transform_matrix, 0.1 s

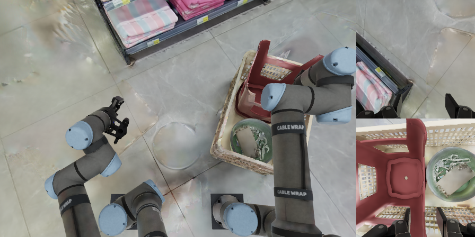R 481 -461 520, 14 -11 -98, -93 33 -17, 41. L 451 253 443, 59 -10 -80, -67 49 -56, 66. Camera 149 -4 1271, 29 0 -96, 0 -100 0
right matrix: -0.348 -0.927 0.140 0.481 -0.936 0.334 -0.111 -0.461 0.056 -0.170 -0.984 0.520; gripper: 0.041
left matrix: -0.449 -0.673 0.588 0.451 -0.867 0.487 -0.105 0.253 -0.216 -0.557 -0.802 0.443; gripper: 0.066

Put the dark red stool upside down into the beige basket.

right matrix: -0.350 -0.927 0.137 0.480 -0.935 0.337 -0.110 -0.461 0.055 -0.167 -0.984 0.521; gripper: 0.040
